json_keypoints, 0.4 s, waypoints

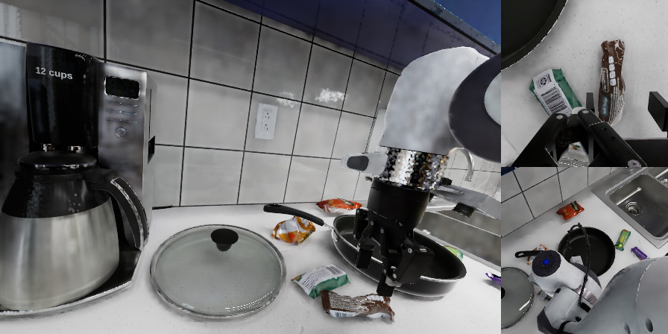R 431 137 77, 0 1 -100, -94 35 0, 57. Camera 246 470 297, 90 -39 -20, -37 -92 14
{"arm": {"points": [431.1, 136.2, 197.4, 466.7, 123.3, 77.2, 394.8, 150.3, 77.5]}}

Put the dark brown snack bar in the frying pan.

{"arm": {"points": [434.7, 140.3, 172.2, 466.4, 128.0, 52.1, 402.2, 153.5, 52.4]}}
